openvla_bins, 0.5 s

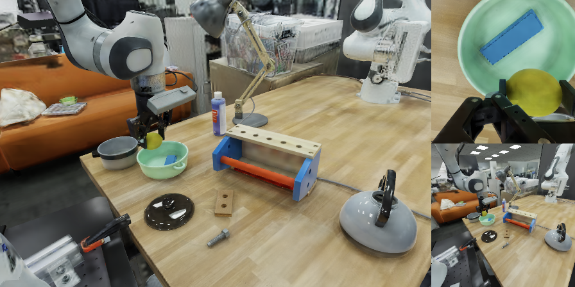R -187 -7 770, -8 82 56, -63 40 -67, 62. Camera 446, -5 -88 -48

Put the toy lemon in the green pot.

127 128 128 128 129 127 61
